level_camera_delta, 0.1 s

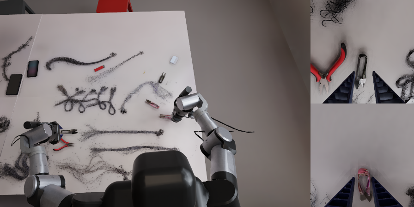R 93 1245 443, -19 98 4, -22 0 -98, 32. L -575 1209 340, -8 94 32, -13 -33 93, 34. Camera 1259, -1 92 40, 100 1 0

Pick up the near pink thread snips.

R499501499500500500468 L503465495500501500499
